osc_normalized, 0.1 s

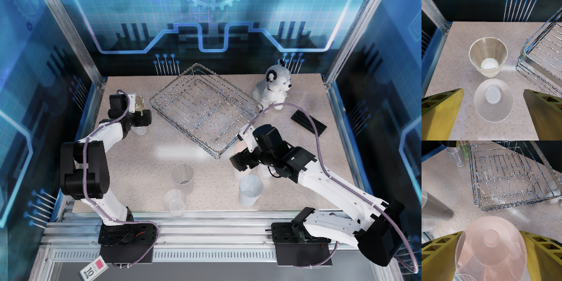R 243 -105 182, 53 44 -72, 63 -77 0, 81. L 449 324 111, 70 3 -71, 4 -100 0, 92. Camera -173 3 961, 51 1 -86, 0 -100 -1

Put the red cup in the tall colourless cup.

[0.000, 0.001, 0.003, 0.006, -0.005, 0.011, -0.55, 0.000, 0.000, 0.000, 0.000, 0.000, 0.000, -0.99]
